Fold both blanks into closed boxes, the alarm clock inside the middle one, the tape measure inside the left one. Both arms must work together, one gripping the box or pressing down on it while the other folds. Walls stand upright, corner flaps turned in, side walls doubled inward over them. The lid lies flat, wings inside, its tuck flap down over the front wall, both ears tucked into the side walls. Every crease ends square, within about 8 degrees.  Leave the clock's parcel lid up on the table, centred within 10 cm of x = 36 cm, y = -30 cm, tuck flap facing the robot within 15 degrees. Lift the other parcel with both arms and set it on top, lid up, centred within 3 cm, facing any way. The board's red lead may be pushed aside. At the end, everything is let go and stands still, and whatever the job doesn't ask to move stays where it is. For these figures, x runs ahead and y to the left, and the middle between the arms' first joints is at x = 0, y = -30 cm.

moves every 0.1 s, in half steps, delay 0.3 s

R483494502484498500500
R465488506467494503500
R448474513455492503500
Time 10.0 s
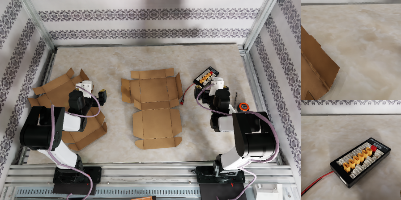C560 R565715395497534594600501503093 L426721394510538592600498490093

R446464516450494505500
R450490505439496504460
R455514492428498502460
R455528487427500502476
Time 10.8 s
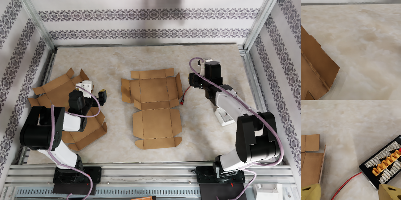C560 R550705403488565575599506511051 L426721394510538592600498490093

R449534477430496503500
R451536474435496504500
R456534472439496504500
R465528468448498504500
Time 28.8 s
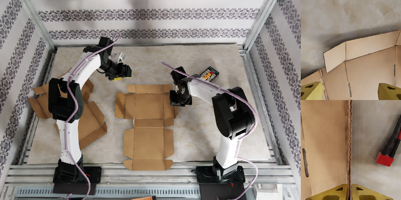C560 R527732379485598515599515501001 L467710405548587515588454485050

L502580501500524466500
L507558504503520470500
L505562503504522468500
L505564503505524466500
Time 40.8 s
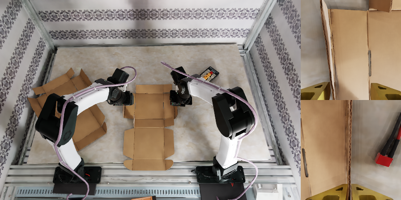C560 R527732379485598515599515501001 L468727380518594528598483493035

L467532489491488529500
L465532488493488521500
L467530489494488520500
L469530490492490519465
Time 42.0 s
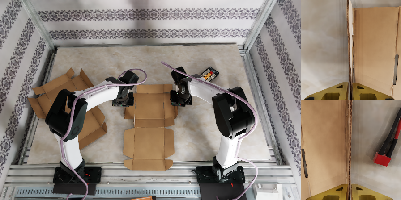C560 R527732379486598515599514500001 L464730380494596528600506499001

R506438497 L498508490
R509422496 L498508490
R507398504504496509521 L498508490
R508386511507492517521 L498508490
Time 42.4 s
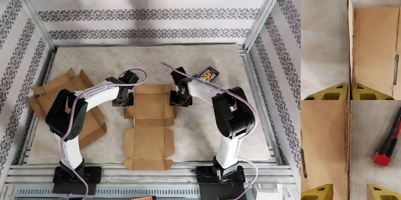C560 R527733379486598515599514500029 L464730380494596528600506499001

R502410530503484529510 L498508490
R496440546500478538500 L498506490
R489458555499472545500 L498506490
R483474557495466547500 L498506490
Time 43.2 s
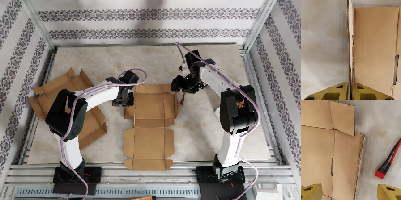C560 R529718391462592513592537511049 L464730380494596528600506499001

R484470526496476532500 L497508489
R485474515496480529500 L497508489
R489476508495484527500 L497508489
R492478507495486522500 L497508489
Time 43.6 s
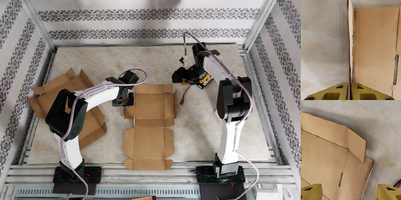C560 R528716401445583507582553523049 L465730380494596528600506499001

R494480511494488520500 L497508489
R495480509495490518500 L497508489
R496480507495490518500 L498508490
R496484495493494512500 L497508489
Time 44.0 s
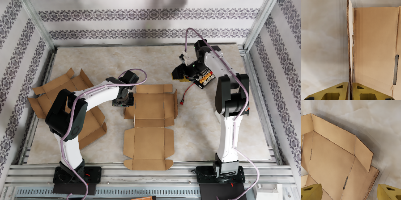C560 R527715405436577503574560529049 L465730380494596528600506499001

R494486490494496508500 L497508489
R494486486494498506500 L497508489
R495486488494498506500 L497508489
R495486488494498506500 L497508489
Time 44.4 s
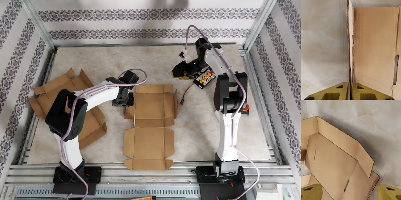C560 R527714407434575501571563531049 L465730380494596528600506499001

R495486488494498506500 L497508489
R495486488497498505500 L497508489
R495486493 L497508489
R496488495 L497508489
R497488496 L498508490
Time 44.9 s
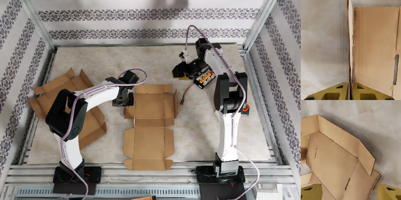C560 R527714406433575499571564530049 L465730380494596528600506499001

R498490499 L497508489
R499492502 L497508489
R501492503 L497508489
R501492503 L497508489
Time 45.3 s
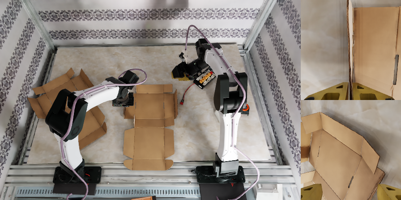C560 R526714405432573498570565529049 L465730380494596528600506499001

R501492503 L498508490
R501492503 L497508489
R501492503 L497508489
R501492503 L497508489
R501492503 L497508489
R501494503 L497508489
R501494503 L497508489
R500494500 L497508489
R500496500 L497508489
L497508489
L497508489
L497508489
L497508489
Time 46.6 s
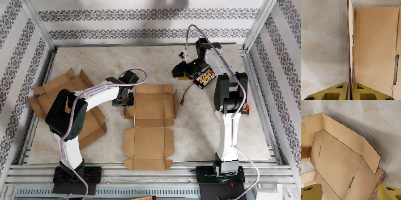C560 R526712405432573498570565530049 L465730380494596528600506499001

L498508490
R496532498497504501500 L497508489
R493562496496506503500 L497508489
R492568494496506503500 L497508489
R487576502498508504500 L498508490
R485576510503510504500 L498508490
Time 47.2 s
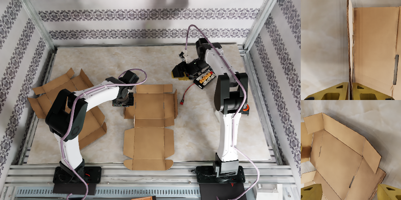C560 R526714404432573498570565530049 L465730380494596528600506499001

R483584511502510505500 L497508489
R477590508500510504500 L497508489
R478562511500506504500 L497508489
R482542508 L497508489
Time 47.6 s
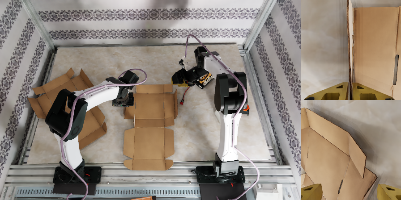C560 R526725403432573499571566526049 L465730380494596528600506499001

R487532507 L497508489
R493532501495502502500 L497508489
R475534500493502501500 L497508489
R455532499493502501500 L497508489
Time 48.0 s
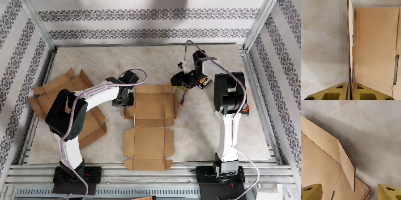C560 R525729404431572503570566527049 L465730380494596528600506499001

R442532498493502501500 L497508489
R438534501493502501500 L497508489
R462534503493504501500 L497508489
R487536507494506499500 L497508489
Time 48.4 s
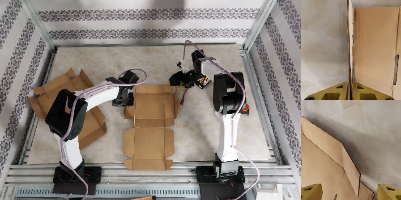C560 R522729404431572504570566528049 L465730380494596528600506499001

R501534507497512485500 L498508490
R505530507497518471500 L497508489
R503528504499520463500 L497508489
R497518501500522462500 L497508489
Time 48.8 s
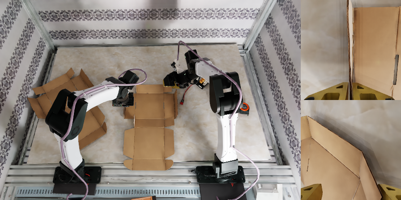C560 R516728404430572503569566528049 L465730380494596528600506499001

R499508502502522462500 L497508489
R503504504505524462500 L497508489
R506506506505524462500 L498508490
R506504506503524461500 L497508489
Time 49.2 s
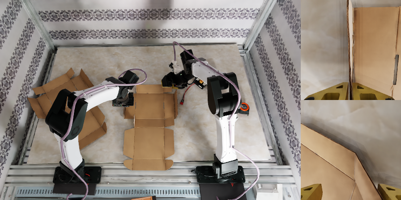C560 R515730404441580507579556524049 L465730380494596528600506499001

R507508504500524462500 L497508489
R508508506501524460500 L497508489
R509510509501524460500 L497508489
R510516507499524459500 L497508489
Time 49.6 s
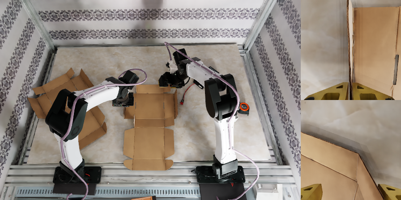C560 R513729403457589513589541518049 L465730380494596528600506499001

R511522508500524457486 L497508489
R513532505497524455486 L497508489
R515544501495524454493 L497508489
R518554500491524452500 L497508489
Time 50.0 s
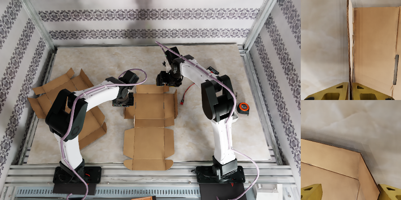C560 R512726404469593518595529514046 L465730380494596528600506499001

R522558498491524450500 L497508489
R522554498492524451500 L497508489
R523550494494520460500 L498508490
R523548492493514471500 L497508489
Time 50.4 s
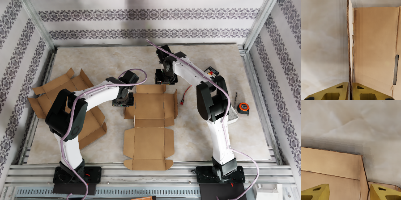C560 R510724405484596521599514508036 L465730380494596528600506499001

R524548493493512478500 L497508489
R522546498493510483500 L497508489
R518546500495508484464 L497508489
R517546502495508484464 L497508489
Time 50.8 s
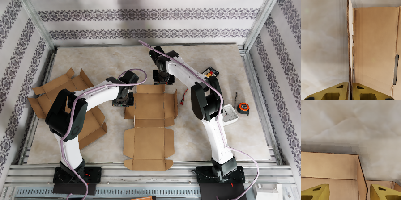C560 R510725405496598521600503503036 L465730380494596528600506499001

R517546502497508485486 L497508489
R515544501496506486500 L497508489
R518544500496506486500 L497508489
R516544500495504488500 L497508489
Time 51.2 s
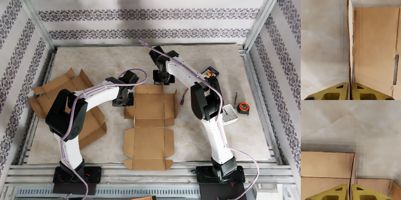C560 R510725405498598520600502501002 L465730380494596528600506499001

R515544497494504490498 L497508489
R517544498493504492498 L497508489
R517544498493504492498 L497508489
R517544498493502492498 L497508489
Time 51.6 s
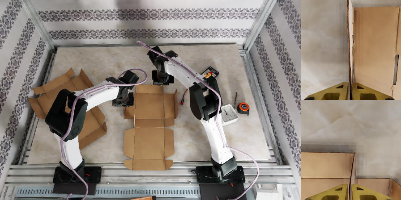C560 R510725405500598521600500500002 L465730380494596528600506499001

R515544497493502492498 L497508489
R515544497493502492498 L498508490
R517544498493502492498 L497508489
R515544497493502492498 L497508489
R515544497493502492498 L497508489
R515544497493502492498 L497508489
R515544497493502492516 L497508489
R515544497493502492516 L497508489
R515542497495502493512 L497508489
R510514498 L497508489
R503488506 L497508489
R497478514506502506500 L497508489
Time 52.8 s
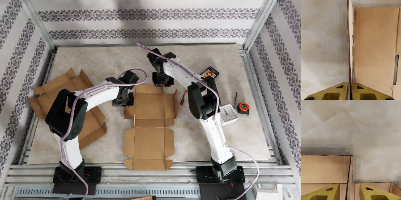C560 R512733404505598517600495500017 L465730380494596528600506499001

R501480514506502506500 L498508490
R506484514504500505500 L497508489
R502484513 L497508489
R498484508 L497508489
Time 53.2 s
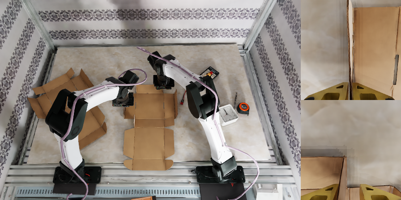C560 R513734404506598516600494500017 L465730380494596528600506499001

R494484503 L497508489
R492484502 L497508489
R492484502 L498508490
R492484502 L497508489
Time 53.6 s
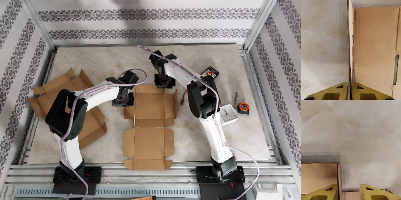C560 R514734405506598517600494498017 L465730380494596528600506499001

R492484502 L497508489
R492484502503498504483 L497508489
R492484502503498504483 L497508489
R497486501503498499495 L496508491
R504486502 L491508491
R504488502 L491508491
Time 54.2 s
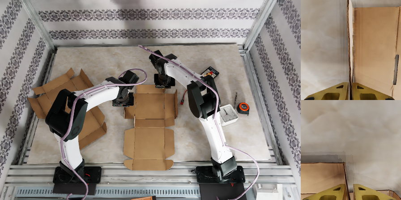C560 R513733405504598517600496499003 L465730380495596528600505499001

R504488502 L491508491
R502490501 L491508491
R500492500 L491508491
R502496501 L491508491
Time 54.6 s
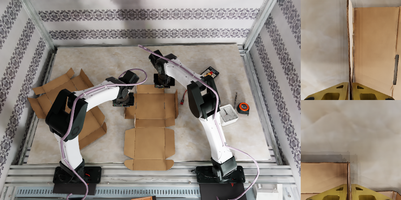C560 R513733405503598517600497499001 L465730380496596528600505499001

L491508491
L491508491
L491508491
L491508491
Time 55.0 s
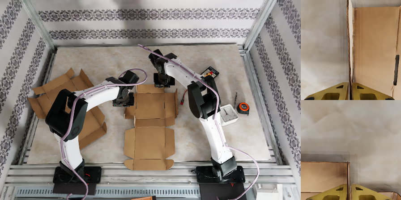C560 R513732405504598518600496500001 L465730380496596528600505499001

L491508491
L491508491
L491508491
L491508491
L491508491
L491508491
L491508491
L491508491
L491508491
R501496498515500501499 L491508491
R499492497531500501499 L491508491
R499492493538500500499 L491508491
R499492497540500501499 L490508493
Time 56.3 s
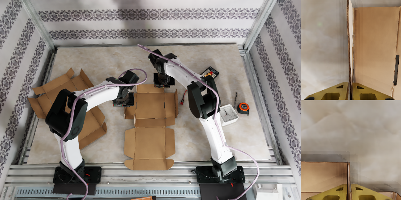C560 R513731405504598519600496500001 L465730380496596528600505499001

R497502501538502502499 L488508493497498505500
R496510498535502503499 L488506493497498505500
R495510497535502503499 L488508493497498505500
R495508497535502503499 L488508493497498505500
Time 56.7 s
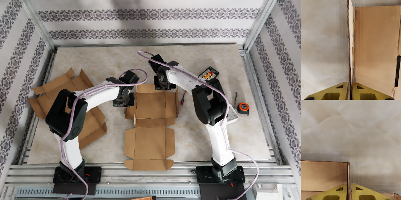C560 R513728403504593536600495501001 L466730380497596527600504498001

R497506496536502501499 L488508493497498505500
R499504497536504501499 L488508493497498505500
R498504495538502502499 L488506493497498505500
R498502495538502502499 L488508493497498505500
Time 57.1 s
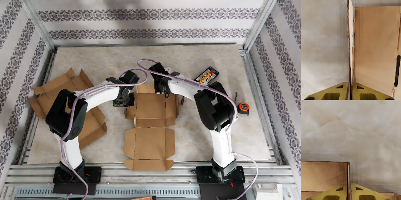C560 R513729401504584554600495500001 L466730380497596527600504498001

R498506495521502502499 L487506495497498505500
R497510496505500503499 L485508494497496505500
R496512498 L485506494497496505500
R494512499 L485506494497496505500
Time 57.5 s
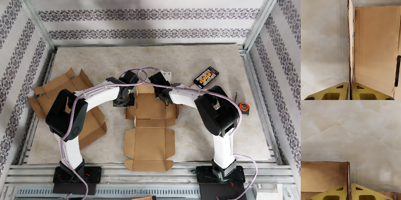C560 R514729400505575566600495498001 L466730380497596527600504498001

R492512498498498504514 L485506494497496505500
R492512498498498504508 L485506494497496505500
R492512498498498504505 L485506494497496505500
R490512497 L485506494497496505500
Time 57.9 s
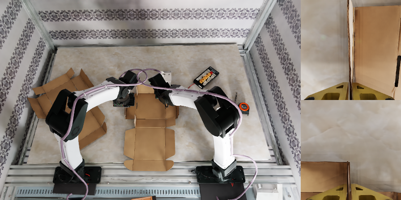C560 R514729400506574567600495497003 L466730380497596527600504498001

R490512497 L485506494497496505500
R490512497 L485506494497496505500
R490512497 L485506494497496505500
R494516494480498503500 L485506494497496505500
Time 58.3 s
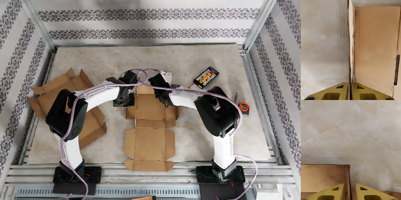C560 R514729400506574567600494497008 L466730380497596527600504498001

R498520492462500503500 L485506494497496505500
R501520489447500501500 L485506494497496505500
R509530482437500498500 L485506494497496505500
R521546466429500494500 L485508494497496505500
R523556453422498490500 L485506494497496505500
